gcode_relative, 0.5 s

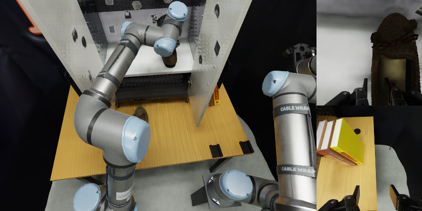R 367 -526 413, 46 2 -89, 3 -100 -1, 57. L 662 -74 381, 40 12 -91, 14 -99 -7, 33. Camera -83 9 987, 55 -3 -84, -9 -100 -2

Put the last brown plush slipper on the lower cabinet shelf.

T1 G91 G1 X0.0 Y0.0 Z0.0 A0.0 B0.0 C0.0 S43.5
T2 G91 G1 X-5.1 Y-1.1 Z20.6 A0.1 B-2.6 C0.0 S43.8
